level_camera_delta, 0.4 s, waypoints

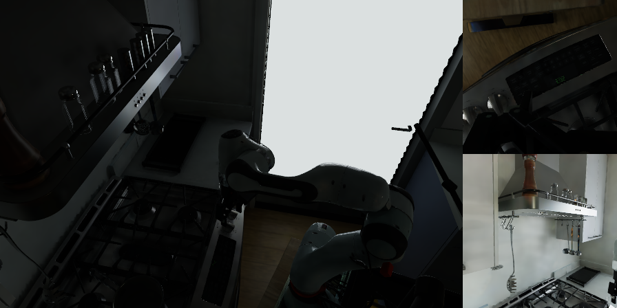R 1 925 698, 0 98 -20, -59 -16 -79, 87. Camera 1205, 0 66 75, 100 0 0

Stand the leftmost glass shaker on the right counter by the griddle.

R470422478510495521500
